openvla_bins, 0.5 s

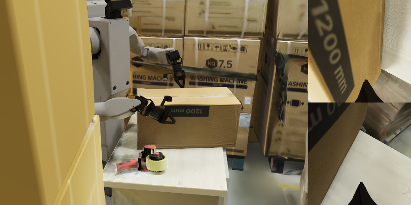R 96 97 1679, 79 42 45, 42 18 -89, 0. L 177 -98 2087, 25 95 -19, 1 20 98, 0. Camera 865, 0 -94 -34

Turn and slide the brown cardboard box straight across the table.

173 102 138 121 85 123 0 128 127 128 129 126 128 0
